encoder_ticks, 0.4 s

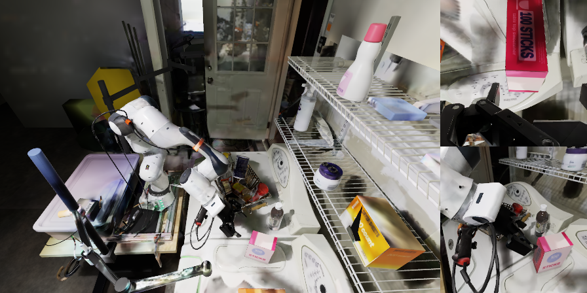R joints -3 -13 -34 -143 57 173 -71, 448 -376 192, 67 -25 -70, 36 93 2, 84. Camera 333 -837 1004, 3 78 -63, 100 -4 0
2016,1896,1663,421,2696,4020,1236,84

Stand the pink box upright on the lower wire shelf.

2117,2061,1574,542,2961,3977,1032,84
